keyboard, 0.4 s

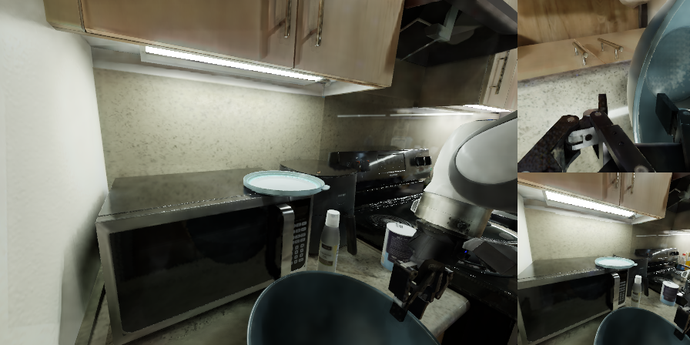R 279 319 313, -25 96 -8, -90 -27 -35, 50. Camera 440, 1 22 98, 100 -3 0

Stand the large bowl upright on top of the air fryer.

> f3 x44
